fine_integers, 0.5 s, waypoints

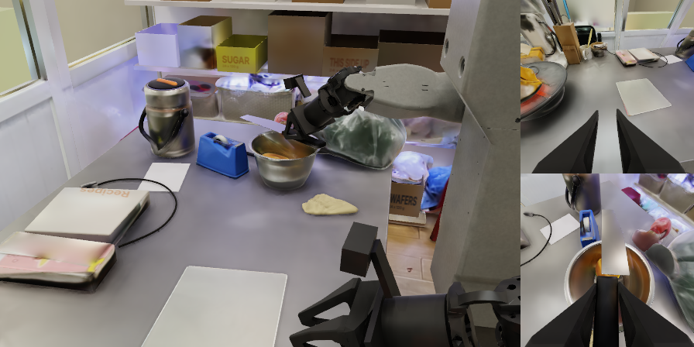R 412 -230 147, 57 -44 -69, -61 -79 1, 32. L 337 432 217, 89 -22 -41, -25 -97 0, 27. Camera 329 766 580, 14 -87 -48, -99 -16 -1
41221,-23016,14715,25294,-8537,10867,3213,33650,43246,21654,25102,-3188,16294,2735

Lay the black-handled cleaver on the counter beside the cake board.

41220,-23170,16825,25581,-8052,11099,0,33658,43262,21675,25099,-3190,16305,2782
